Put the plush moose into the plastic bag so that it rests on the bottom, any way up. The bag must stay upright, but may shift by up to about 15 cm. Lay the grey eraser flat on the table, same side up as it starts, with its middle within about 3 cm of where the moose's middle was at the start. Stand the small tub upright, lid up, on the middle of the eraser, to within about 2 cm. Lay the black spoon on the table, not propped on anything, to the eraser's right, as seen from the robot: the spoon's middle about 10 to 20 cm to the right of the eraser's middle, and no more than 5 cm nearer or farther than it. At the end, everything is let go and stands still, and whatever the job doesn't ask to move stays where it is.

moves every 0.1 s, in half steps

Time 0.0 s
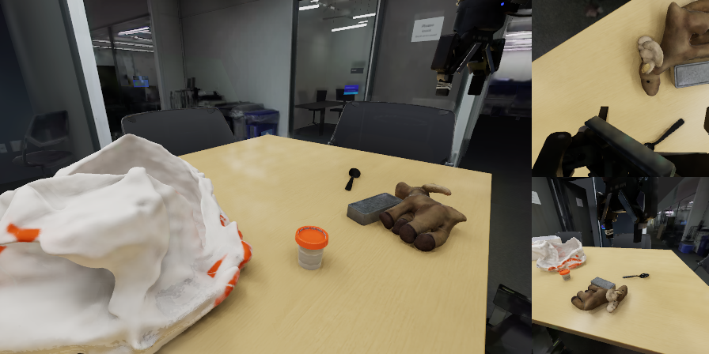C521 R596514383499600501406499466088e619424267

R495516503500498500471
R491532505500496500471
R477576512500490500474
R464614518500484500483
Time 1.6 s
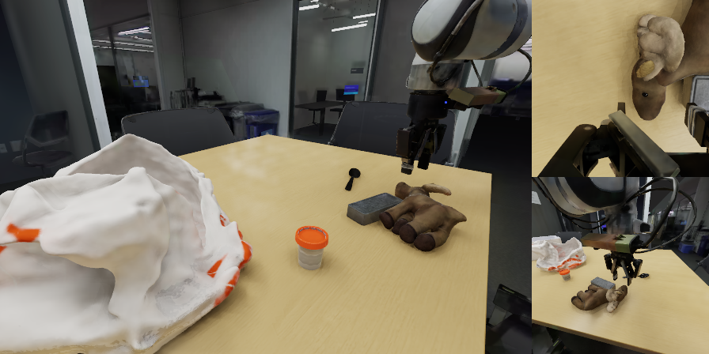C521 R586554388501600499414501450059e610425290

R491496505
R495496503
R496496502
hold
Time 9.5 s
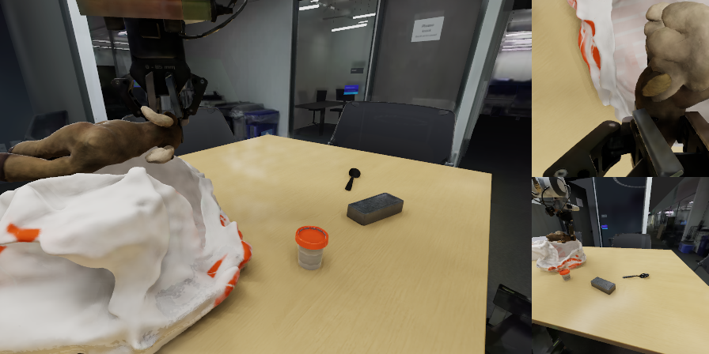C521 R462531352502600499402502480028e568444303

R497640499
R495634496
R486622489503498505490
R476610483503500505490
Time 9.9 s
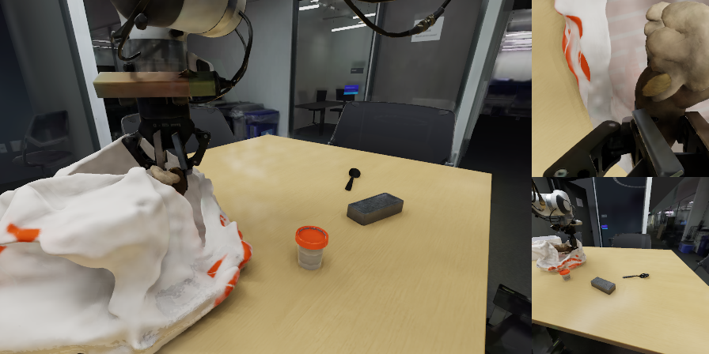C521 R461551351502600498402502479028e565448306

R473598482503500505490
R472588485503502505490
R480570492503502505490
R486556498503502505490
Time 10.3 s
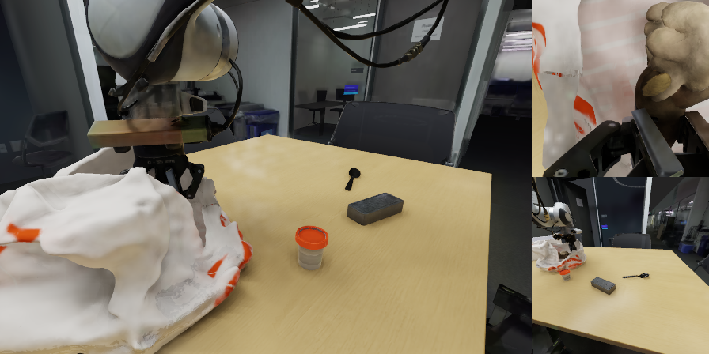C521 R458564349503600498402502478028e560453307

R490532503503502505490
R491516505504502507490
R493504504504502507490
R492502502503502505490
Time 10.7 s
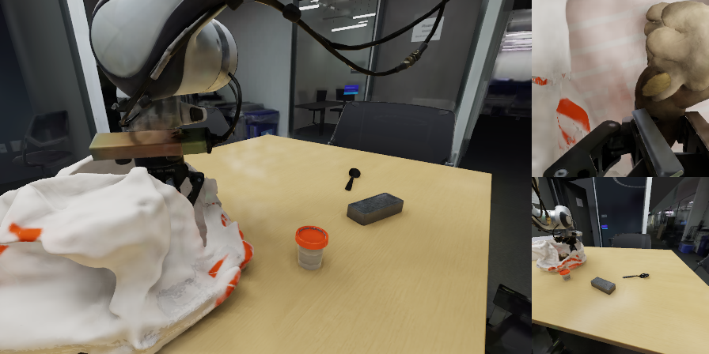C521 R458567349503600499402502479027e559454308

R494502501503502505490
R494502501503502505490
R496502500
R502504499
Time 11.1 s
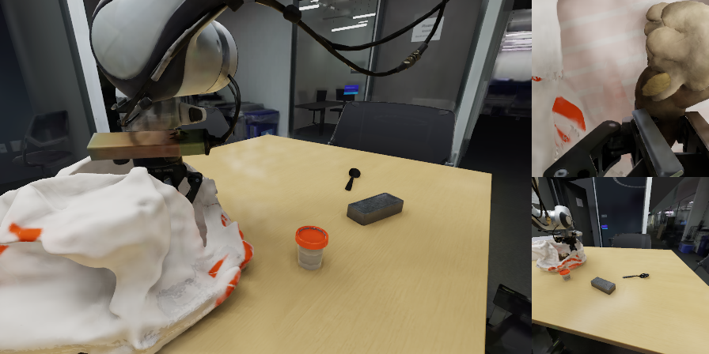C521 R457567349501600500402500479027e559454308

R504502498
R506500499
R504498500
R504496500
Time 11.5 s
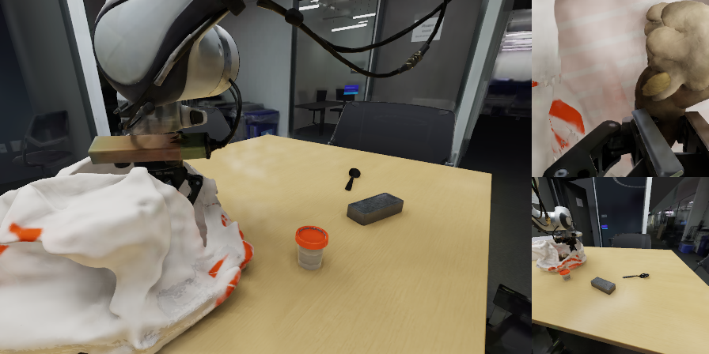C521 R457568349500600500402500479027e559454308

R504494500
R504494498
R504494498
R502496499
hold
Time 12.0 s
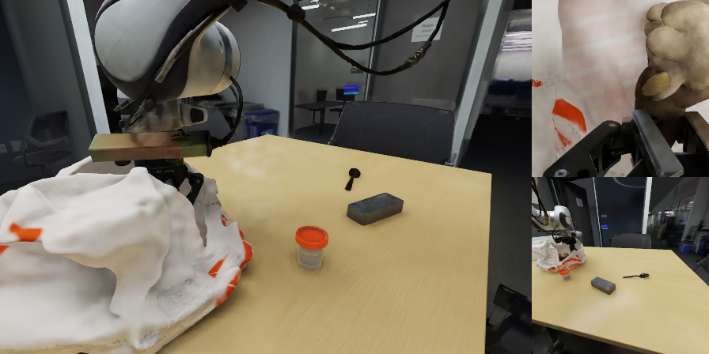C521 R457567349500600500402500479027e559454308

hold
hold
hold
R500502500500500500521
R500500500500500500521
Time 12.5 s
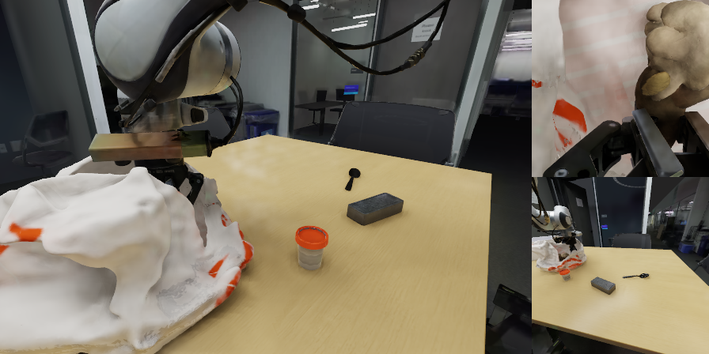C521 R457567349500600500402500479031e560454308

R500500500500500500521
R500500500500500500514
R500484500500500500505
R500468500
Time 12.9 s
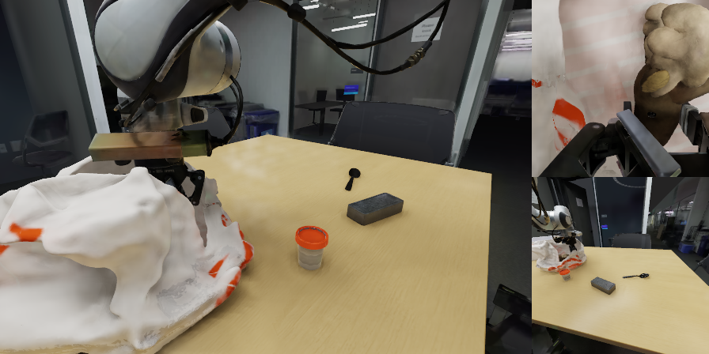C521 R457567349500600500402500479048e560453307

R500424500
R504388498
R507348496
R508322494
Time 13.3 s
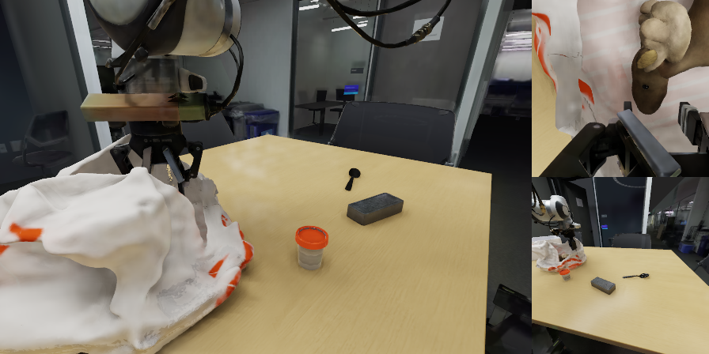C521 R457555351499600503402500480048e563449305

R528332492492508497500
R546354494490514498500
R586414505490528498527
R621464516490540498527
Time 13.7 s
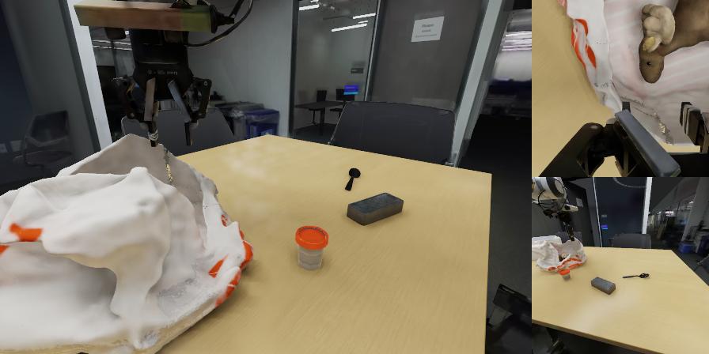C521 R464529353499600503401499489055e572440300

R658514522492552497524
R678542523493558499515
R683552523495562503507
R685554517496562505500
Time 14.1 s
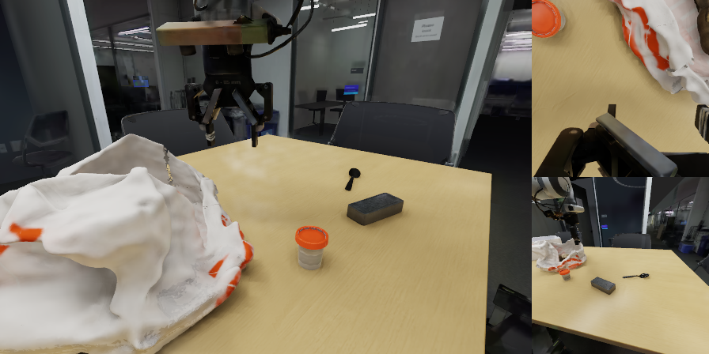C521 R490535360503600501402502519075e584432296

R682550516497564506500
R679548515498564505500
R676546517499564507500
R672546519499562507500
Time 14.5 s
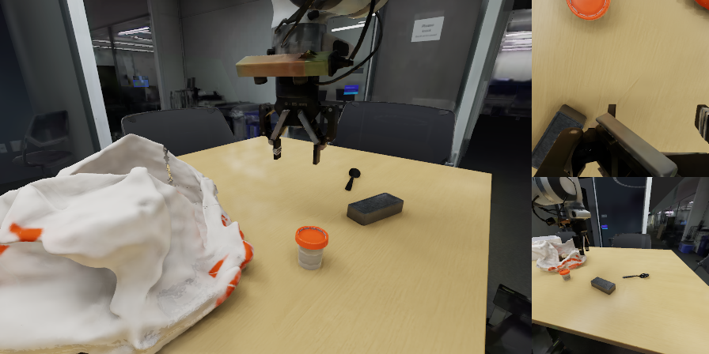C521 R518543366503600501413502550075e596427291

R668544521499562507500
R666544525499564507500
R654540524499562507500
R644538527501558506500
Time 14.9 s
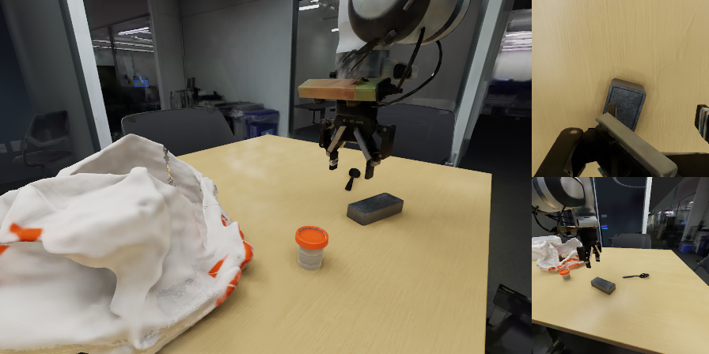C521 R546551371503600500434502575075e604425287

R615538522501548506500
R589540519501538506500
R547538512501524506500
R517536507502514504500
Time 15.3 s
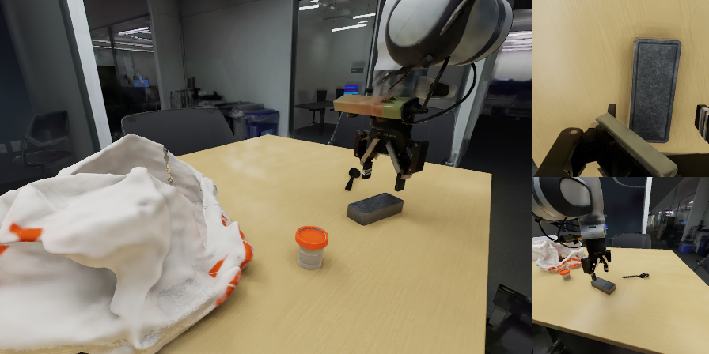C521 R562558373502600500449501586075e607425287

R495524507502508504500
R487514509
R486506512
R486504512
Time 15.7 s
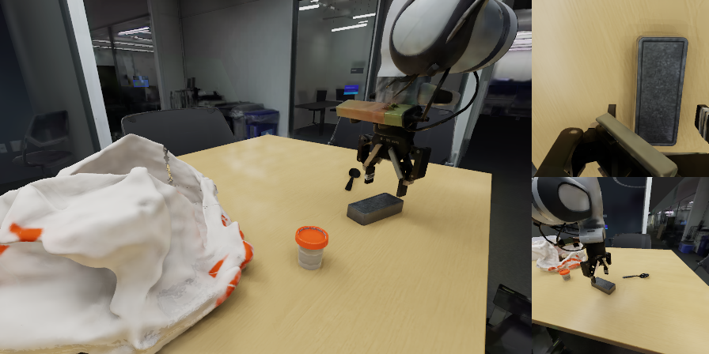C521 R563560373501600500451500587075e607425287

R486502512
R486502512
R486502512
R487502509
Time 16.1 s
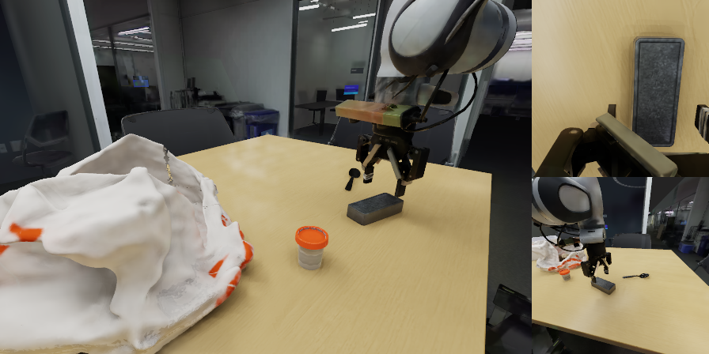C521 R562560373501600501452500588075e607425288

R490502507
R495500507
R498500505
hold
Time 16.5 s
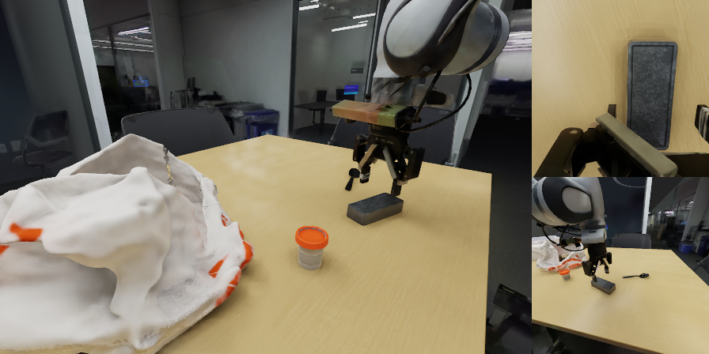C521 R560560374500600501452500588075e606425289

hold
hold
R504498498
R503498496
R503498496
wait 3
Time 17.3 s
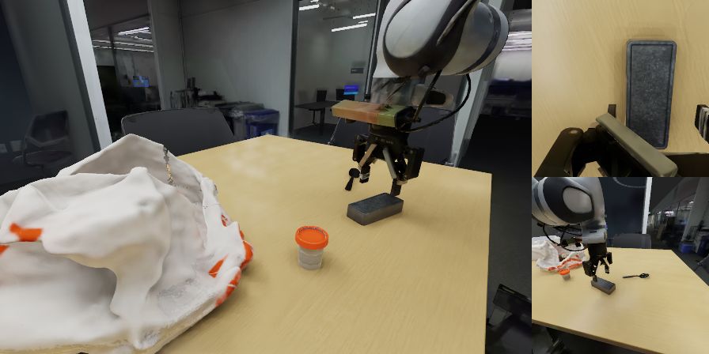C521 R561560375500600501452500588075e606425289

R501510497
R501520497
R501540497498498501500
R502558499
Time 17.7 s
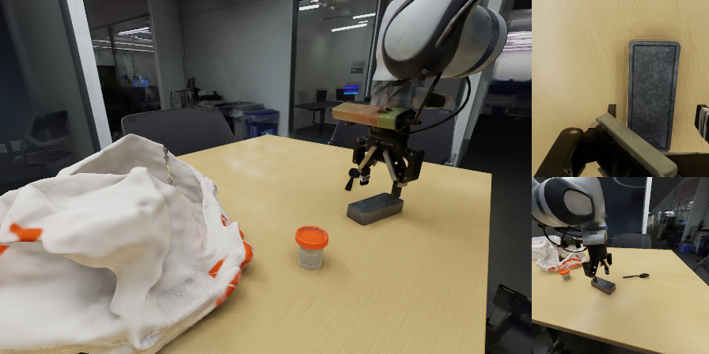C521 R561562374500600500451500587075e605426290

R501562502
R499558503
R499548503
R497538504
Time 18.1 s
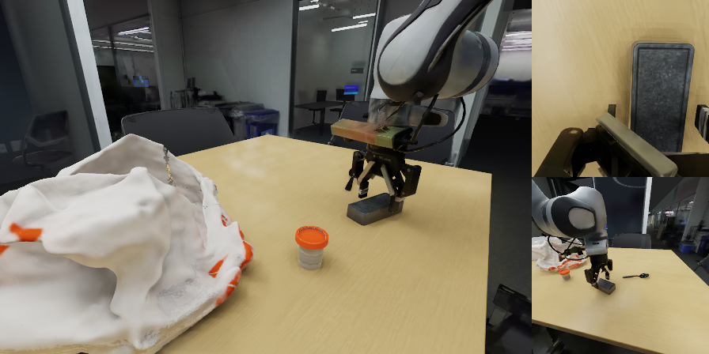C521 R561570374500600499451501587075e602427295

R497524504
R499514503
R498508501
R496506502
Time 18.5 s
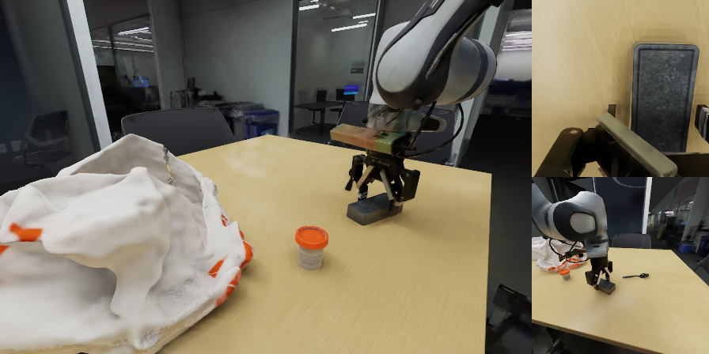C521 R561571374500600499451501587075e601428297

R496506502503500501460
R498506501503500501460
R500506500503500501460
R500506500502500499460
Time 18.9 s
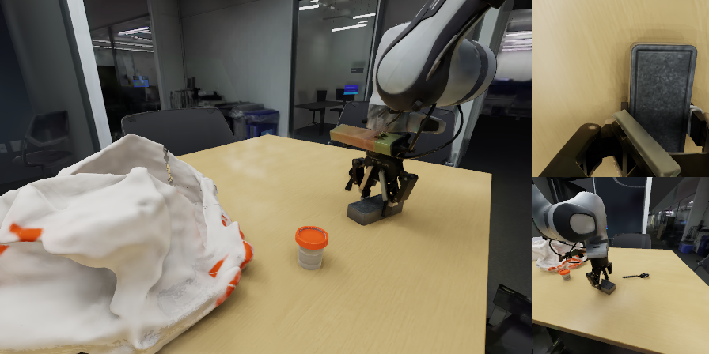C521 R561572374500600500451500587054e601428297

R500504500500500500460
R502504499500500500460
R501504497500500500460
R501504497500500500460
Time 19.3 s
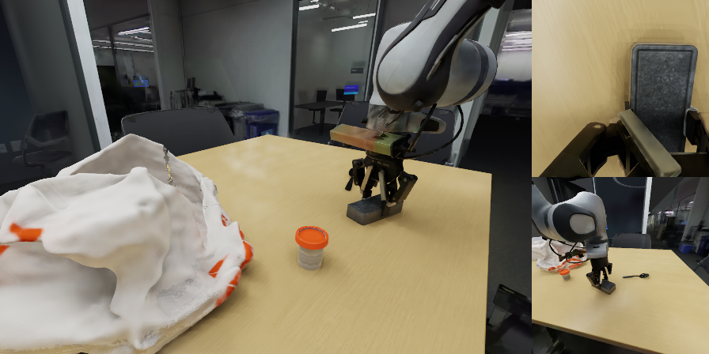C521 R561572375500600500451500587047e601428296

R501504497
R501504497
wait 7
R501488497
R501472497
R511452494
R521432489
R557428471
R593432454
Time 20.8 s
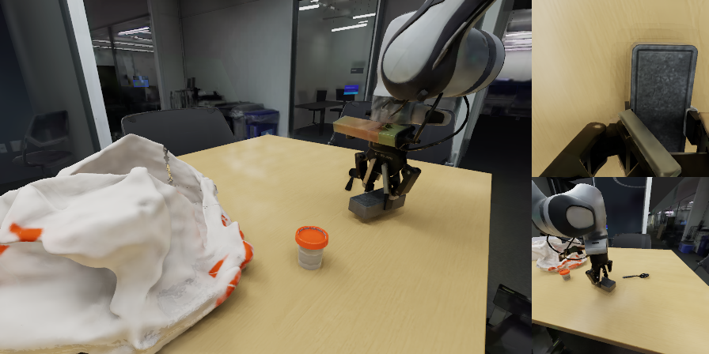C521 R563567374499600501451499587047e604427293

R611444445
R612454442
R583484451
R556510460
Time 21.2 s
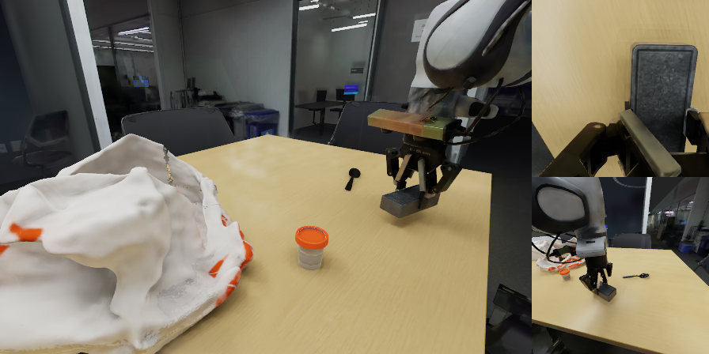C521 R576564368499600500452499588047e611424284

R532524475
R518532491
R512530501
R510528506
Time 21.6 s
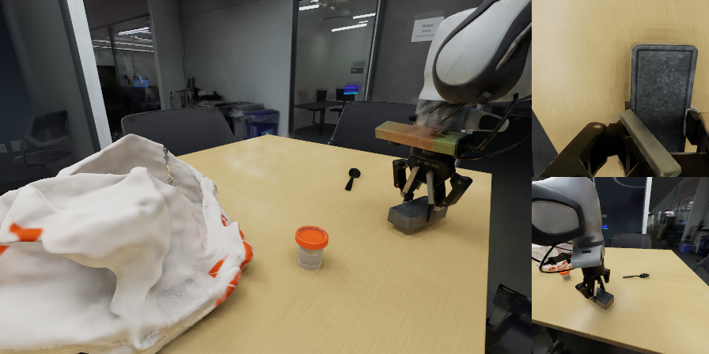C521 R578570365499600499452500588047e611424285

R509518509
R507506510
R507498510
R507494510
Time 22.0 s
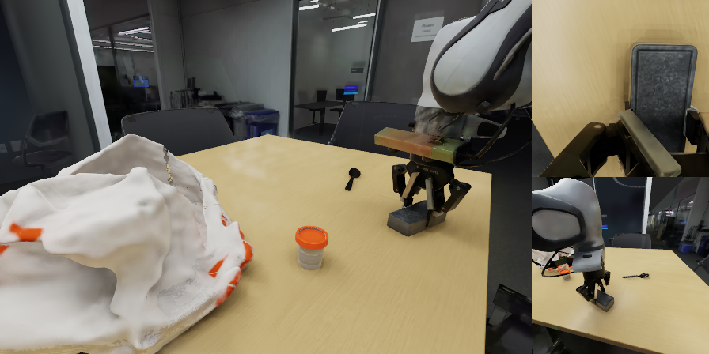C521 R579572365499600499451500587047e609425287

R507494510
R507494510
R506494508
R504496507
R501496506
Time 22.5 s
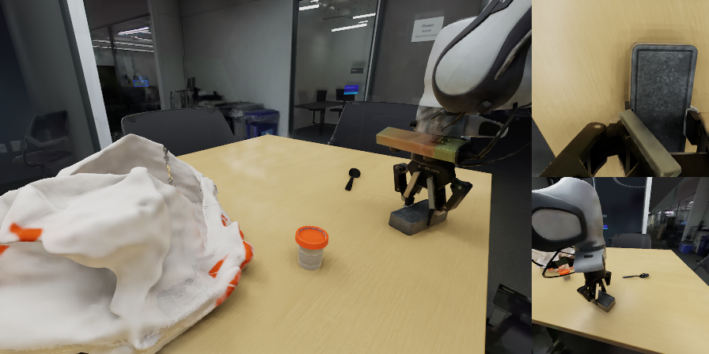C521 R580572366499600500451500587047e610425287

R497496504
R496496502
hold
hold
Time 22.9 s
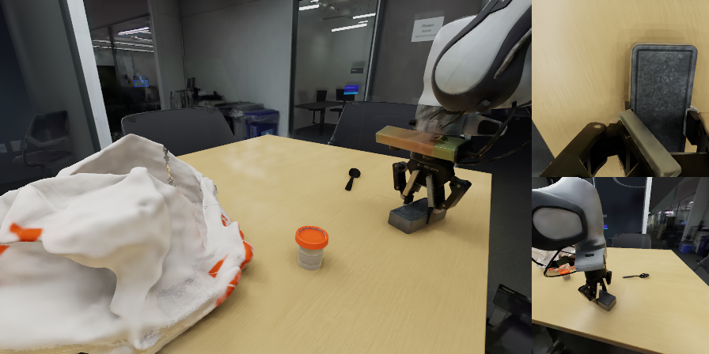C521 R579571366500600500450499587047e610425287

R498500496
R498500496
R500500496
hold
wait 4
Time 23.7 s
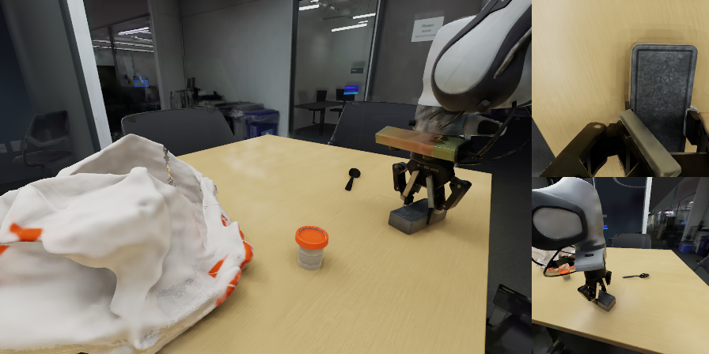C521 R580571366500600500450500587047e610425287

hold
hold
R500498500500500500522
R500498500500500500522
R500498500500500500522
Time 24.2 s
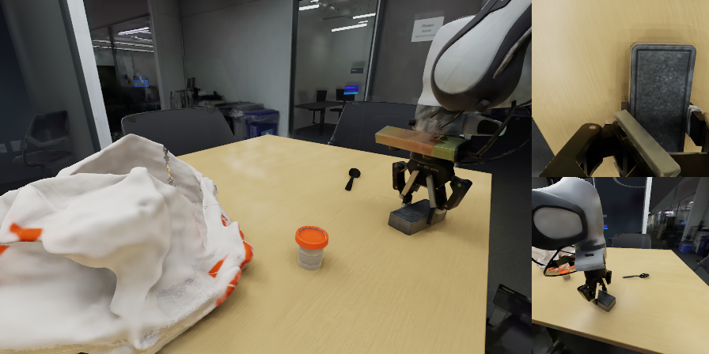C521 R579571366500600500450500587057e610425287

R500498500500500500516
R500482500500500500507
R499468498
R494444497
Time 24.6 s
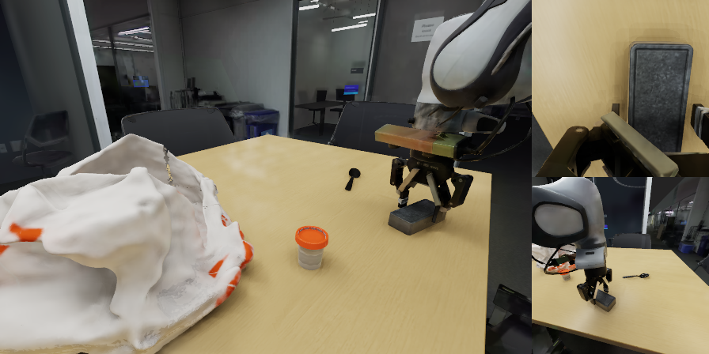C521 R579570366500600499451501587069e610425287

R489426492
R458430475503500501507
R431442457503500501507
R390456435503500501505
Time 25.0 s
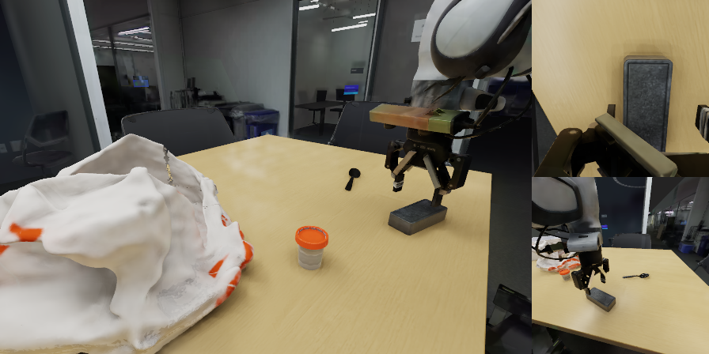C521 R573560364500600499451501587076e613424279

R363464418
R347468408
R342468404
R341466406
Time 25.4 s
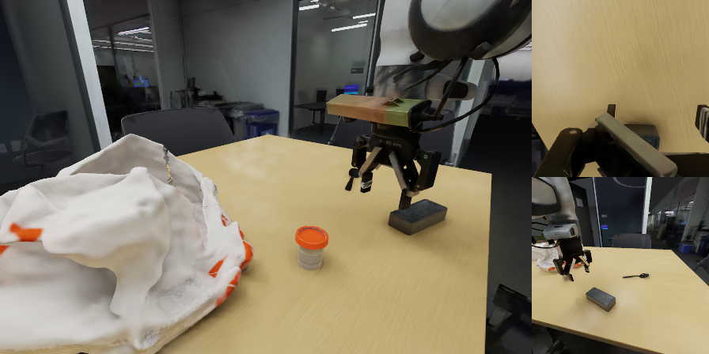C521 R550555351501600501450500587076e612424274

R341464411
R352466419
R360472426
R384492441
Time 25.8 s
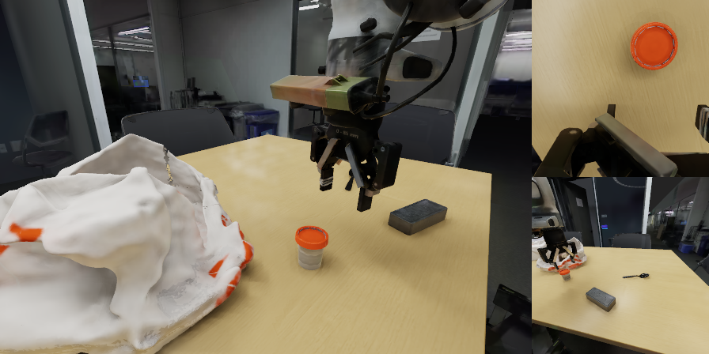C521 R529549338500600503450498586076e609424272

R402510454
R435530470494502501500
R458540484494502501500
R474536493
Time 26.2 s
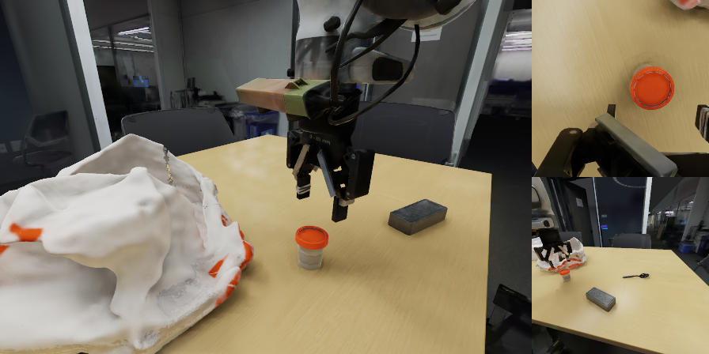C521 R520551333502600501450500587076e605424275

R481526498
R480516501
R481510503
R483508502
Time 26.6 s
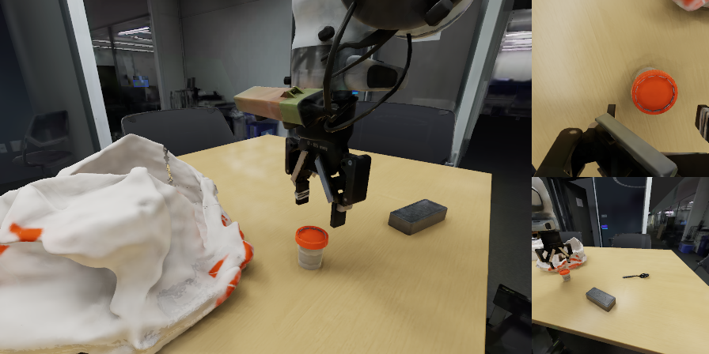C521 R520552333502600500450501587076e603424277

R483508502
R487508500
R491508500
R496504500
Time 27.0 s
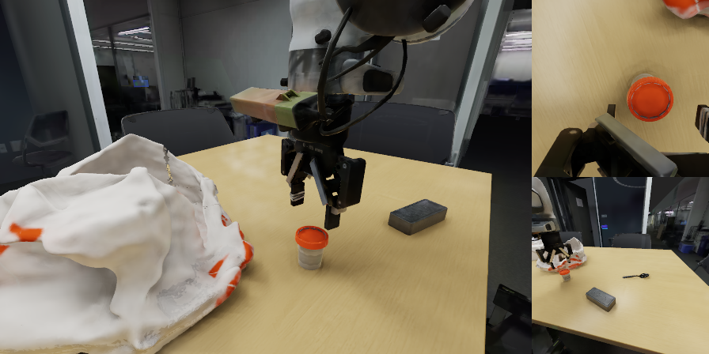C521 R518553333500600500450500587076e602424278

hold
hold
hold
hold
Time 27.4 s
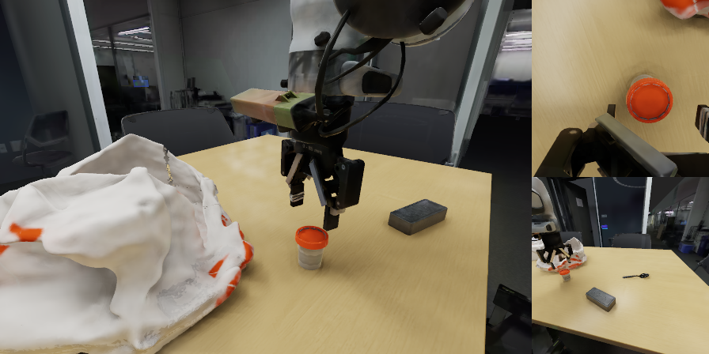C521 R518554333500600500451500587076e602424278

hold
R503510501
R503522501
R505546502
R507566501
R509570500
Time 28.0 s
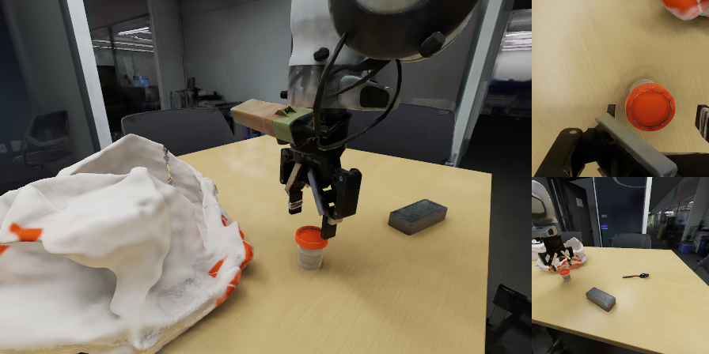C521 R517559333499600499452500587076e600425280

R509564500
R508550503
R508540503
R508524503
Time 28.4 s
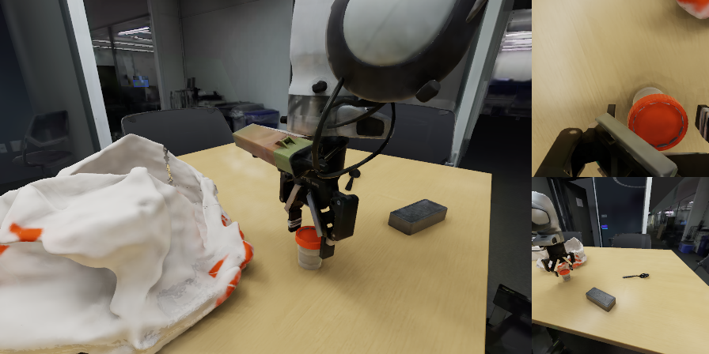C521 R517566333499600498451501587076e596426285

R508514503
R508508503
R508504503
R508504503504498495460
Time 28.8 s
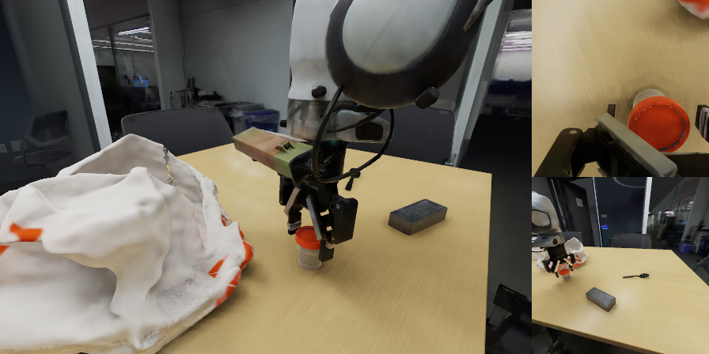C521 R517567333499600498451501587076e595426286

R508506503504498495460
R507506501503500496460
R506504499502500499460
R504502498500500500460
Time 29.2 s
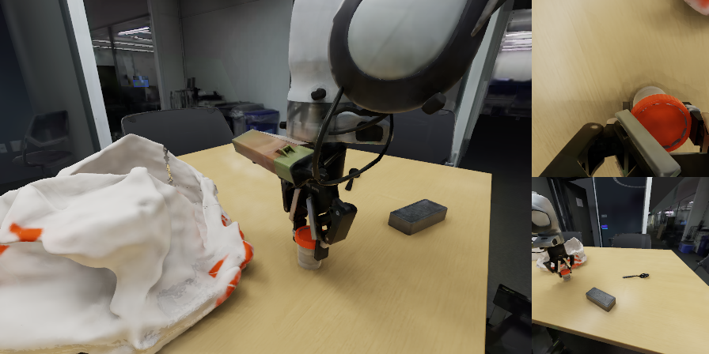C521 R518567334500600500450500587050e595426286

R504502498500500500460
R504502498500500500460
R504502498500500500460
R504502498
R504502498
R504502498
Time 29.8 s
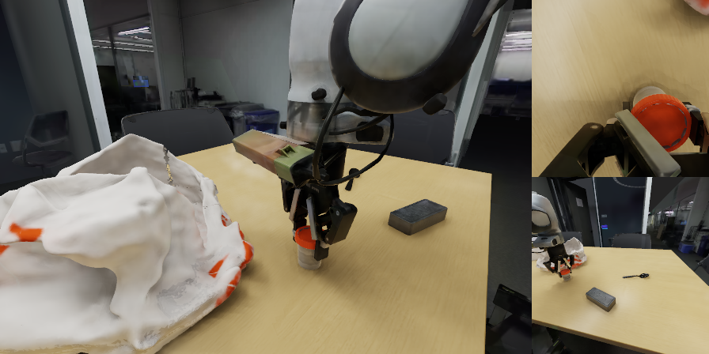C521 R518567334500600500450500587050e595426285

R504502498
R504502498
R504502498
R504502498
R504502498
R504502498
R504488498
R504472498
R507442501
R511412503
R535406520
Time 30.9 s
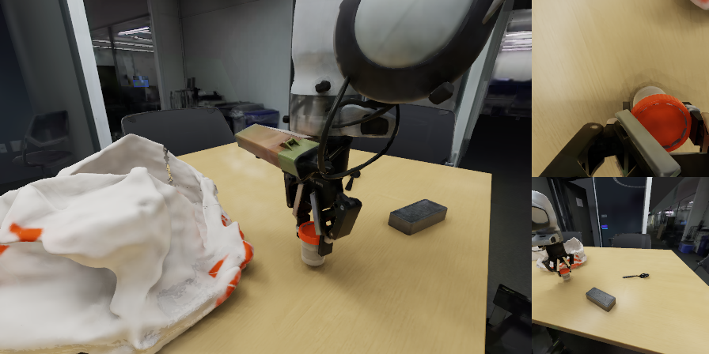C521 R520564334501600501451500587050e598426283

R559412535
R601428556
R632444567
R651452575
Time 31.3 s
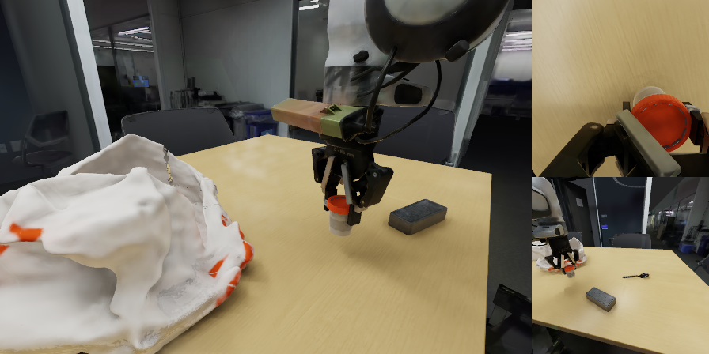C521 R531557341501600502451499587050e605424277

R656454575
R653452574
R651452575
R641452571
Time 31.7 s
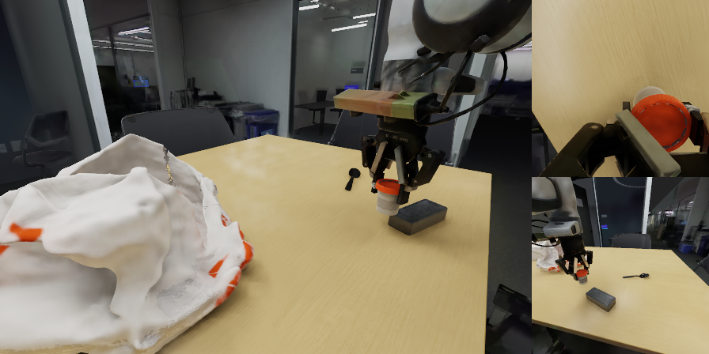C521 R559554356500600500453500588050e613424272

R632454569
R608462557
R588468549
R555492532
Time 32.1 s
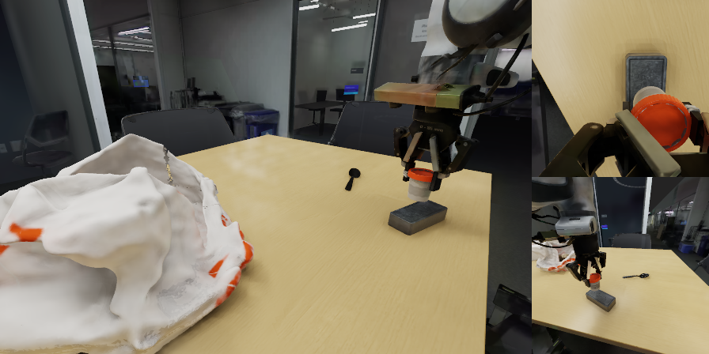C521 R576552364500600500453500588050e616424271

R532514522
R512526514
R501532515
R498528519
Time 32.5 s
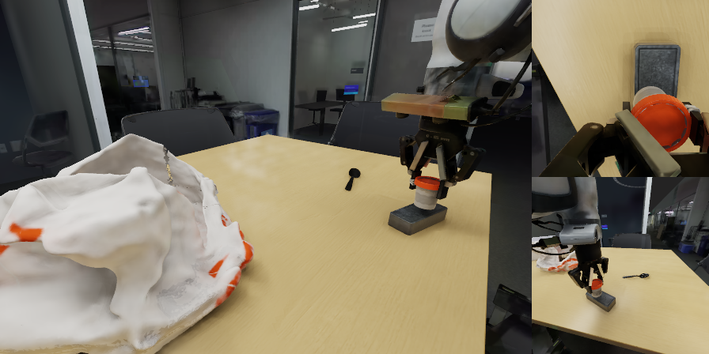C521 R579556363500600499452501588050e616424273

R498522522
R499510523
R497498524
R499490523
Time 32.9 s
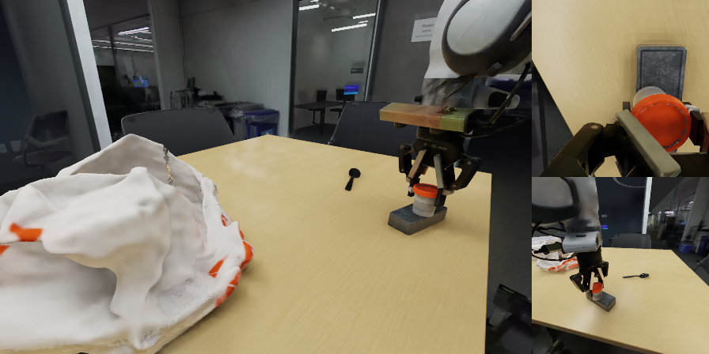C521 R579560363501600499452501588050e614424276

R499490523
R499490523
R499492523
R499492521
R498492517
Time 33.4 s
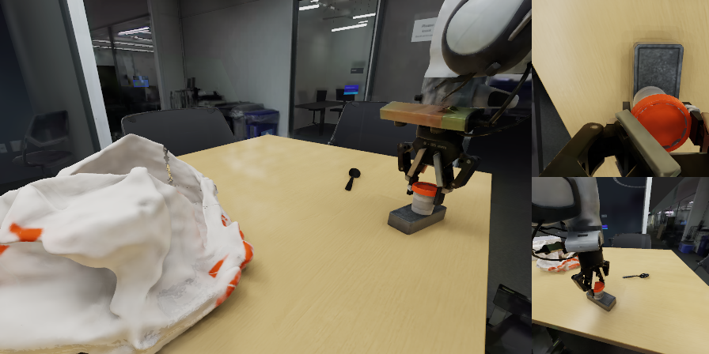C521 R579560365500600500451500587050e614424277

R497494513
R497496506
hold
hold
